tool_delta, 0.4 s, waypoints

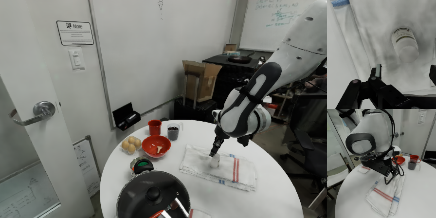R 251 539 597, -15 98 10, -50 2 -87, 74. Camera 631, 0 46 89, 100 -1 0

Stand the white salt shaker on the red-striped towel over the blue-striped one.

R529508395498505500499
